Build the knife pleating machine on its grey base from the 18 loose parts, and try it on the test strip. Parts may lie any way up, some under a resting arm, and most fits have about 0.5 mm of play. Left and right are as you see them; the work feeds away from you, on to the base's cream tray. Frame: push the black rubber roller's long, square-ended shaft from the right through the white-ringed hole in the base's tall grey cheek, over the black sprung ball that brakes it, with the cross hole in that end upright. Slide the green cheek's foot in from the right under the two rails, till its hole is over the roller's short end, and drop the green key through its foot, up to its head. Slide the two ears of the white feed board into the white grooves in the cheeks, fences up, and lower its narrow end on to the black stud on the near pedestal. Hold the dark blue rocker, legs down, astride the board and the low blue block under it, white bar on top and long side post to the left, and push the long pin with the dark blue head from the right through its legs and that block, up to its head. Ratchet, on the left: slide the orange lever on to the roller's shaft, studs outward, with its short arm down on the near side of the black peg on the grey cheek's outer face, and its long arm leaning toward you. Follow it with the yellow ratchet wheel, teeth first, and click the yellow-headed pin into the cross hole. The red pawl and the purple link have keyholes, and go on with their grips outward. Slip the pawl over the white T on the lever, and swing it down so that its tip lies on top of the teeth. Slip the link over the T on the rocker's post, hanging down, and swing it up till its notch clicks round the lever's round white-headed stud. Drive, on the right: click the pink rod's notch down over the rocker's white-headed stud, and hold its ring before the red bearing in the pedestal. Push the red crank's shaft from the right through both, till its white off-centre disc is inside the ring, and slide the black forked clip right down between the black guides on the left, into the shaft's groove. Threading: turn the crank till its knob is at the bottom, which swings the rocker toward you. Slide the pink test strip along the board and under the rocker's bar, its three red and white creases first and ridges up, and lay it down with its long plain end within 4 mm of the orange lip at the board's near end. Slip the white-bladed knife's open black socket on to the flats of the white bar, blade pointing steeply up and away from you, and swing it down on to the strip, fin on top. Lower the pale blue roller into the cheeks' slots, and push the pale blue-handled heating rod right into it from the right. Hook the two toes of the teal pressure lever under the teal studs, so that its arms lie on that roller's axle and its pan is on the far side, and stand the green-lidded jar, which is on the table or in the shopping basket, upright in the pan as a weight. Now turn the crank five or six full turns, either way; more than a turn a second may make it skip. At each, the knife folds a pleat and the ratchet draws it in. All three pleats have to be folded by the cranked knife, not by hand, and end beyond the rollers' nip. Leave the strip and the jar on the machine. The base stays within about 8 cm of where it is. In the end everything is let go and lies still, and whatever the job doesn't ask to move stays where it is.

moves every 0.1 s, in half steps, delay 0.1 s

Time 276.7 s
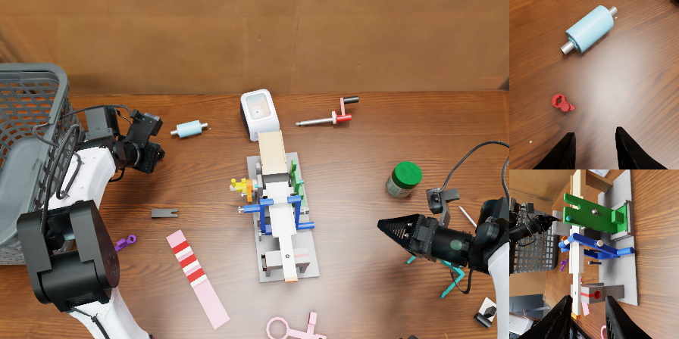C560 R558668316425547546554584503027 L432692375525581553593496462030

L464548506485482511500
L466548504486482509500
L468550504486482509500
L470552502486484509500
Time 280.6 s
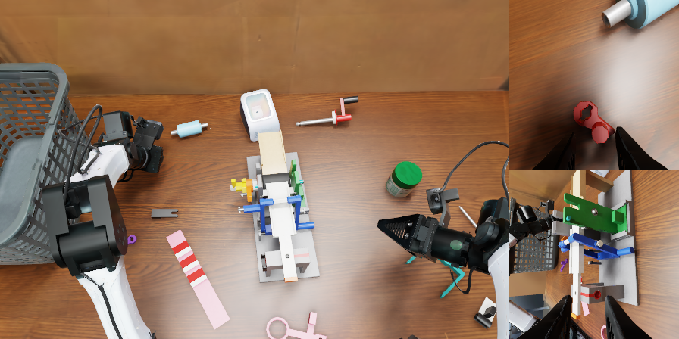C560 R558668316425547546554584503027 L426712383512587549597501475030

hold
hold
hold
L500500500500500500478
L500500500500500500478
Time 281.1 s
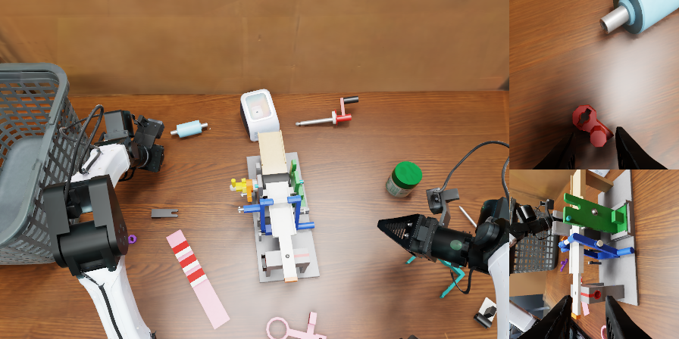C560 R558668316425547546554584503027 L426712384512586549597501475017

L500500500500500500491
hold
hold
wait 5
L500484500500500500490
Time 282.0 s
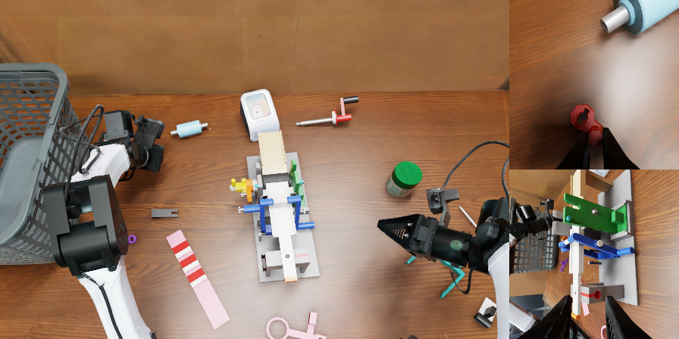C560 R558668316425547546554584503027 L426712384512586549597501475010

L498466498500500500490
L498450498500500500491
L498436500
L510434493497490490491
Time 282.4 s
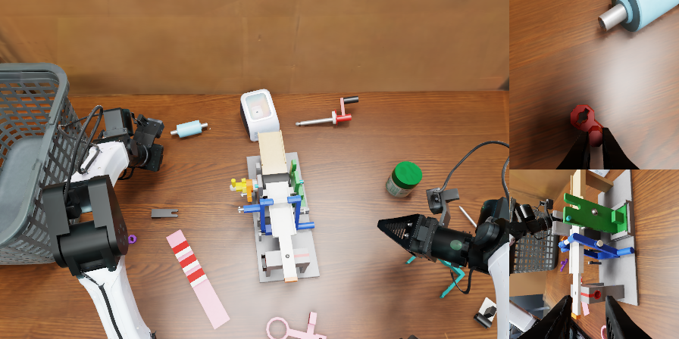C560 R558668316425547546554584503027 L427710383512588545597499475010

L523436483491482480491
L533436478487474473491
L541430480488470469491
L543428482490468464491
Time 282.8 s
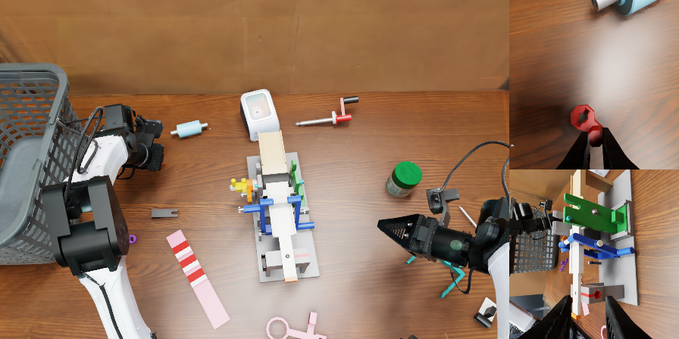C560 R558668316425547546554584503027 L430709378516592534598487487010

L545430478488468463491
L545430478488468463491
L547432477488468463491
L549432477488468463491
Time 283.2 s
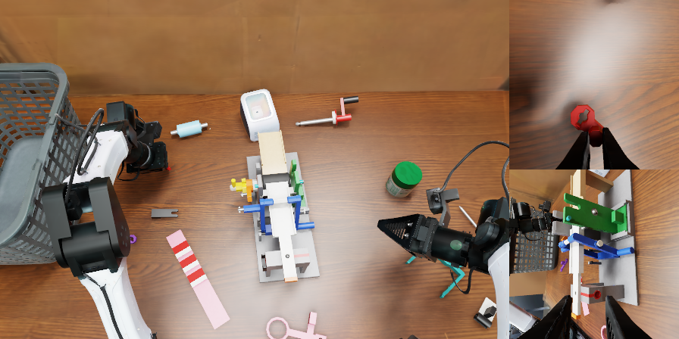C560 R558668316425547546554584503027 L436706372526593526596471507010

L551432475486468461491
L549432473484466461491
L549432473484466461491
L551432473486466461491
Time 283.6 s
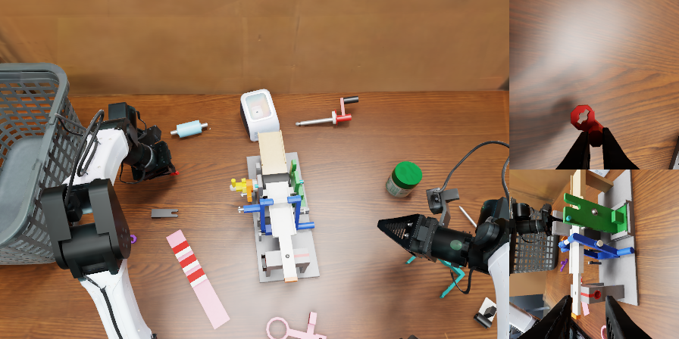C560 R558668316425547546554584503027 L442703367537591518587459528010

L551434473486468461491
L554438463482468459491
L554448455476468459491
L555456451474468457491
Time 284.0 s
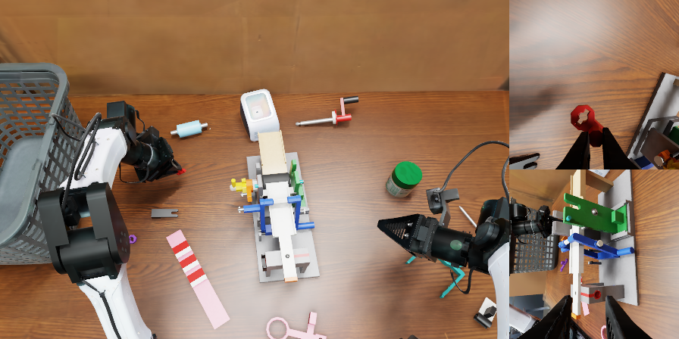C560 R558668316425547546554584503027 L447697364548586518573449546010

L555456451474468457491
L555452449474468457491
L555450451474468457491
L555450451474468457491
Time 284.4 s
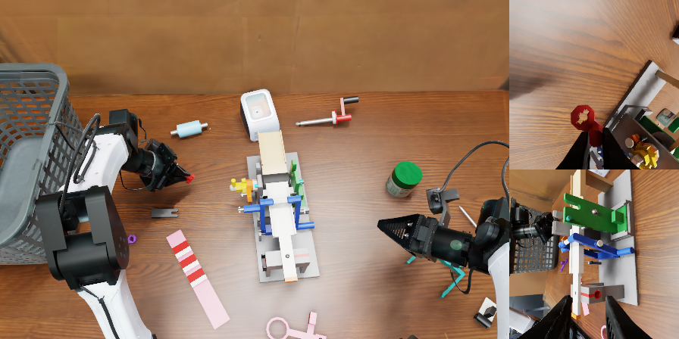C560 R558668316425547546554584503027 L454695358560579514554447565010

L554450453474468457491
L554450453474468455491
L554450453474468455491
L553450451472468455491
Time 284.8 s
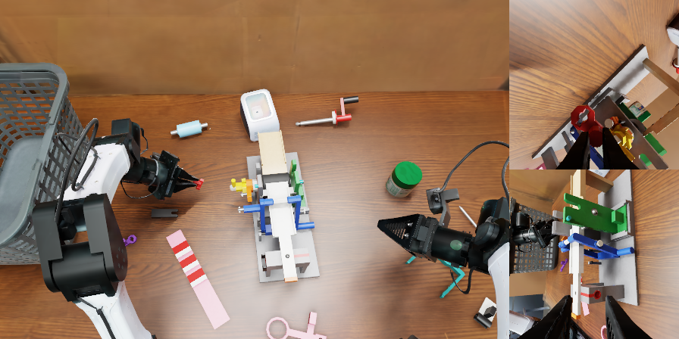C560 R558668316425547546554584503027 L460692353570569516533448579010

L553450449470468456491
L551452449470468456491
L551454449467468454491
L553456451468470456491
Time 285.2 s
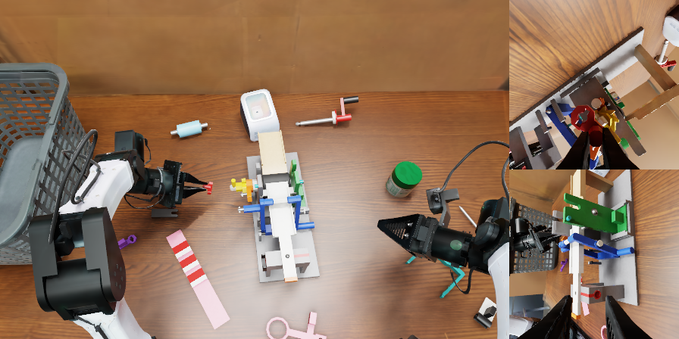C560 R558668316425547546554584503027 L467689349578558522510453588010

L554458453468476460491
L542464458472482469491
L536472466479490477491
L533478474487494485491
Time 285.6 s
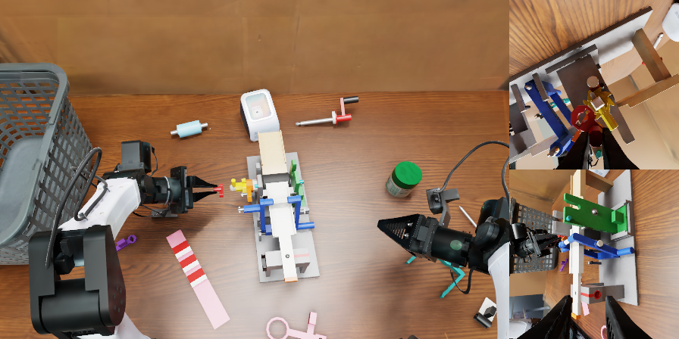C560 R558668316425547546554584503027 L473686346582551525495462592010

L533480476491498486491
L525480475493498488491
L519482477493500490491
L519482477496500492491
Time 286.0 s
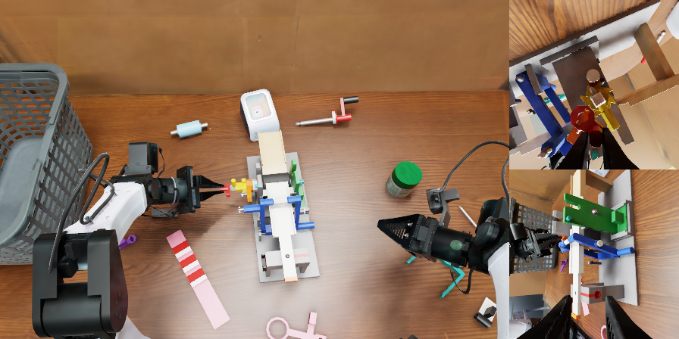C560 R558668316425547546554584503027 L476686346583549525492465593010

L523482479498502494491
L525484479498502494491
L519486479
L511488479
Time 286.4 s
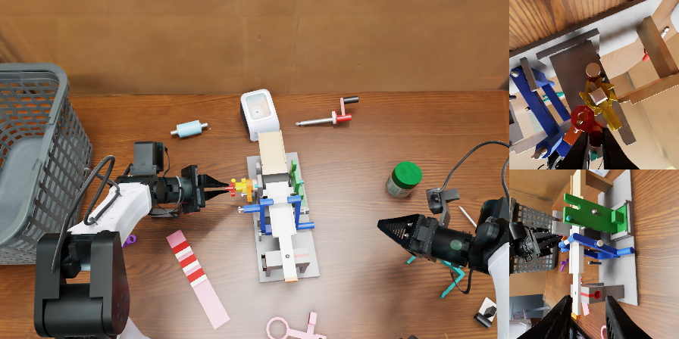C560 R558668316425547546554584503027 L480685346584548524492466594010

L505488478
L503488480
L503488480
L503488480
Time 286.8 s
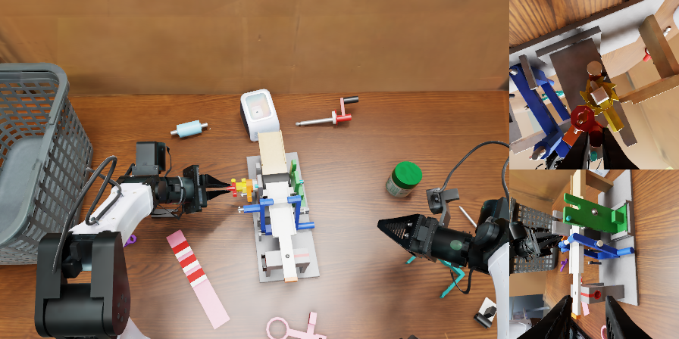C560 R558668316425547546554584503027 L480685345584548524492467594010

L501488484
L501492490
L502496494
L502500494
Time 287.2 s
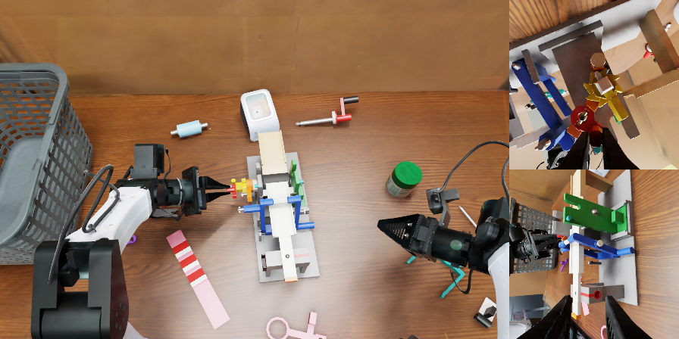C560 R558668316425547546554584503027 L480684344584548525492466594010

L502498496
hold
hold
hold
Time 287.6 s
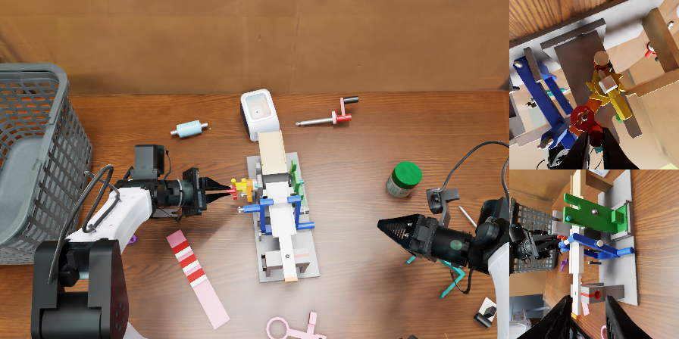C560 R558668316425547546554584503027 L480684343585547524492467594010

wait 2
L504498502
L510498503
L512498503
L508498502
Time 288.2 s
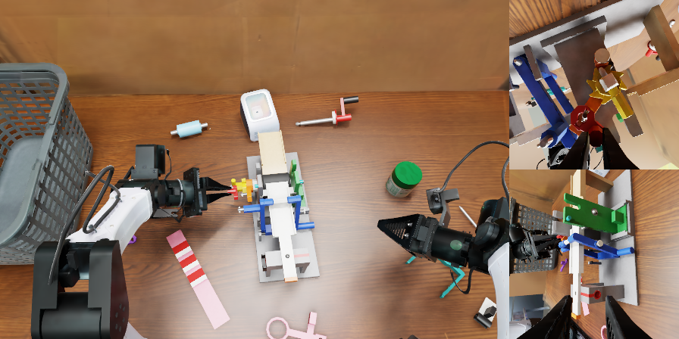C560 R558668316425547546554584503027 L481683343585547524492467594010

hold
hold
L500504502
L500504502
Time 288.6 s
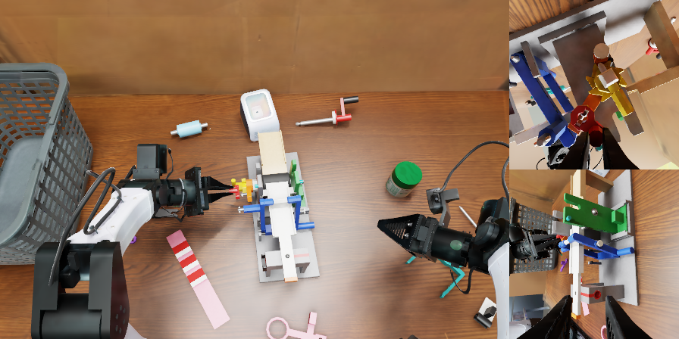C560 R558668316425547546554584503027 L482683343585547524492467594010

L500504502
L500504502
L500504502
L498504502
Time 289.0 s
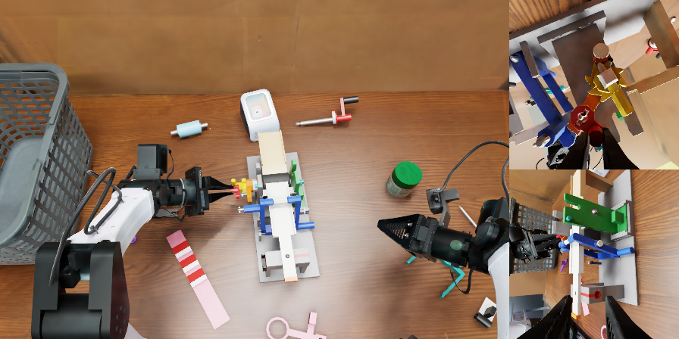C560 R558668316425547546554584503027 L482683343585546524492466594010

L498504502
hold
hold
hold
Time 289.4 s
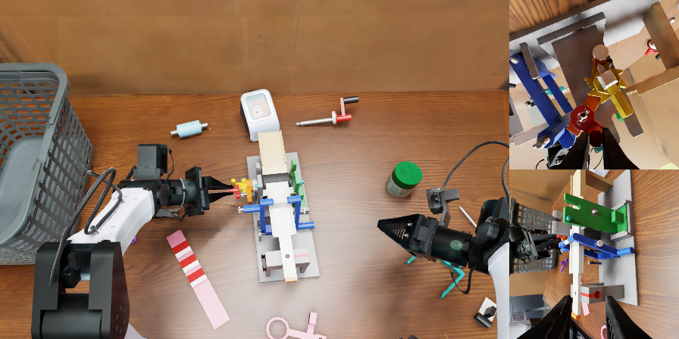C560 R558668316425547546554584503027 L482683343585547524492466594010

L504502502
L510500501
L514500501
L514502499496502500491
L510502499
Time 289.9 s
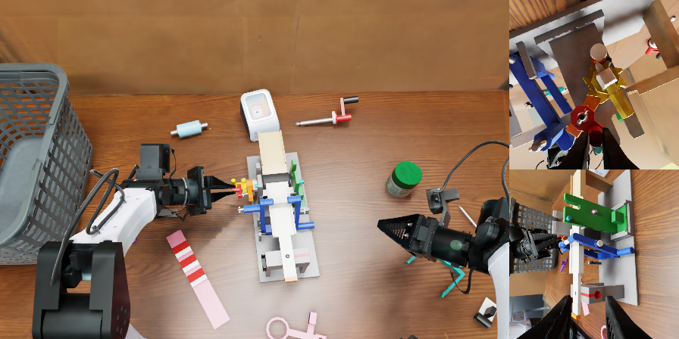C560 R558668316425547546554584503027 L483683343585547524492466594010

L506500502
L502500504
L502500504
L502500504
L502500504
L502500504
L502500504
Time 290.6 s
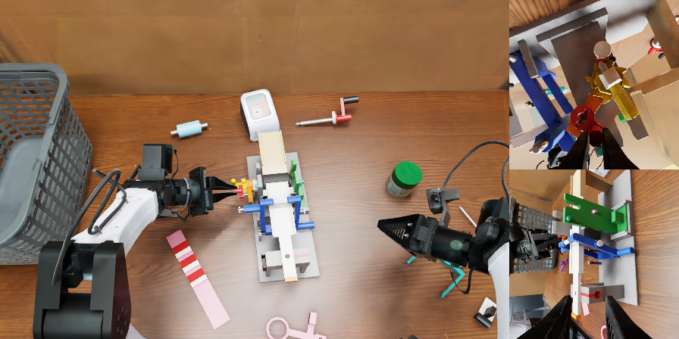C560 R558668316425547546554584503027 L484683343585548523493467594010

L502500504
hold
hold
hold
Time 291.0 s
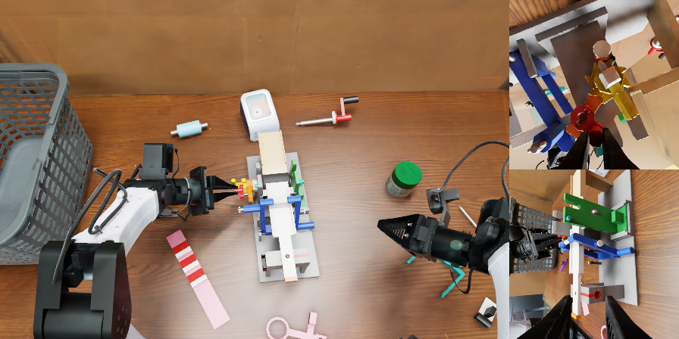C560 R558668316425547546554584503027 L484683343585548523493467594010

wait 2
L504500500
L510498499502500498491
L512498497
L516498495
L520498493504502498491
